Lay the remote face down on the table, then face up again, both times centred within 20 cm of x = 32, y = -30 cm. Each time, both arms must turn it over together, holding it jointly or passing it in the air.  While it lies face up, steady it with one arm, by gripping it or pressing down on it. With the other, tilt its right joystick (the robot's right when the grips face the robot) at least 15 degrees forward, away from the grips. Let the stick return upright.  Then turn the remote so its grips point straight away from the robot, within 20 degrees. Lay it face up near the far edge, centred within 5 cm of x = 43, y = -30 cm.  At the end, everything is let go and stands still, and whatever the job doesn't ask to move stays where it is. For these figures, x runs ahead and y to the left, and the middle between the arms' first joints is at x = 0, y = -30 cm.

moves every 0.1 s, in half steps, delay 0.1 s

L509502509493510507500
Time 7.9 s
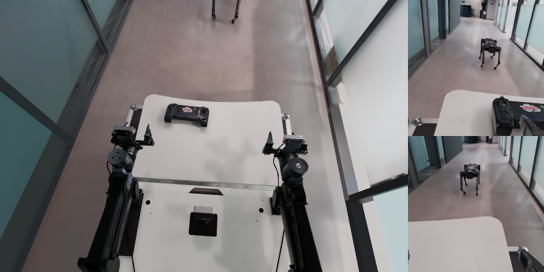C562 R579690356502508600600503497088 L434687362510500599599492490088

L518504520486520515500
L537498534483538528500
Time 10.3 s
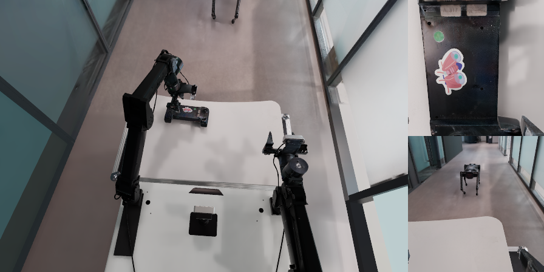C562 R579690356502508600600503497088 L471713403521597485486488402088

L498496496
L500496498
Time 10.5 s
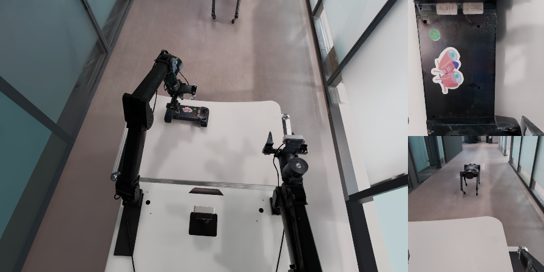C562 R579690356502508600600503497088 L471713403521597484486487402088

hold
hold
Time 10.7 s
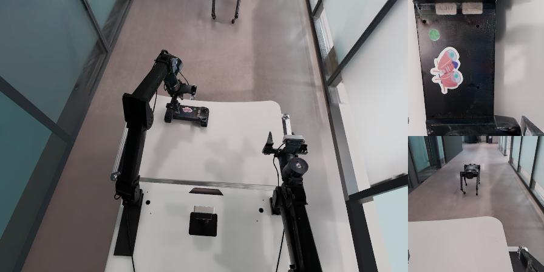C562 R579690356502508600600503497088 L471713403521596484486487402088

L508512505499498492500
L515528512500494484500
L521538512500492484500
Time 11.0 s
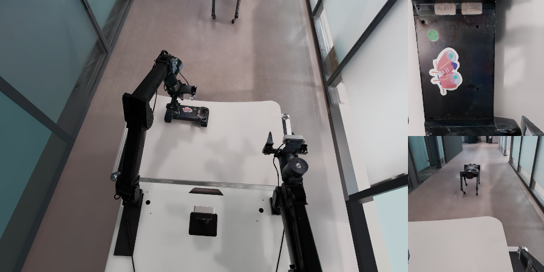C562 R579690356502508600600503497088 L471714403523596483486486402088

L521538510501494488500
L524540502501496492500
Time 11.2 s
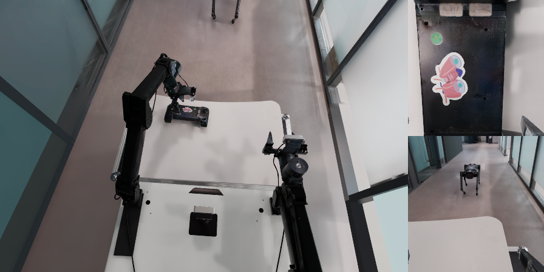C562 R579690356502508600600503497088 L472718403527595483488486402088

L524546498501498494500
L522536498
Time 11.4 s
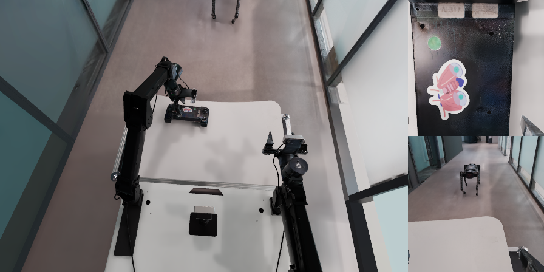C562 R579690356502508600600503497088 L473723403528595483488486402088

L518524502
L514514503
